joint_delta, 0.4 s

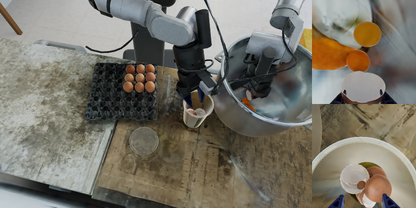R joints -92 -6 69 -56 -60 63 -46, 481 166 127, 42 29 -86, 50 -86 -4, 40. L joints -61 71 -66 -80 75 75 135, 404 411 60, 1 16 -99, -96 -26 -5, 37. Camera 820 17 783, -46 0 -89, 0 100 0

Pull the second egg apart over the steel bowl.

R496496498498495503496501 L498511504488505500498490
